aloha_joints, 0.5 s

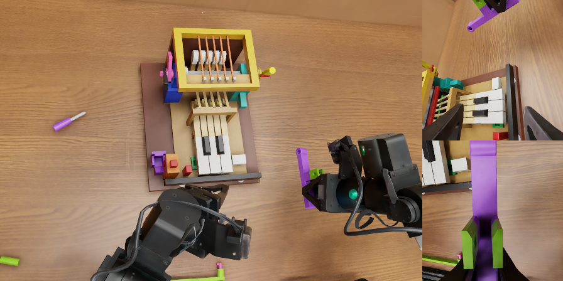R joints 13 71 63 -70 -13 19, 229 -159 189, 19 27 -94, -5 -96 -29, 18. L joints -31 50 39 -25 25 59, 208 35 223, 40 -75 -53, -82 -3 -57, 52. Camera 140 206 860, 27 -23 -93, -6 -97 23
[-0.541, 0.881, 0.687, -0.436, 0.442, 1.036, 0.55, 0.233, 1.234, 1.108, -1.216, -0.230, 0.329, 0.19]

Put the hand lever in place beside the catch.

[-0.604, 0.990, 0.802, -0.317, 0.454, 1.777, 0.55, 0.402, 1.229, 1.282, -1.326, -0.422, 0.127, 0.00]
